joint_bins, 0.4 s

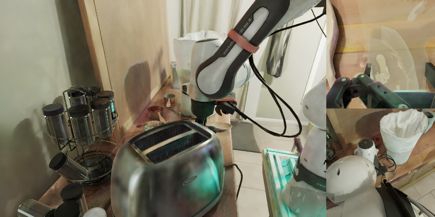R joints -45 -16 34 -164 16 150 -25, 342 -90 4, 0 -1 -100, 0 100 -1, 80. Camera 272 532 426, 28 -86 -43, -95 -30 -2

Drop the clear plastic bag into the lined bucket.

128 128 128 128 129 128 127 208
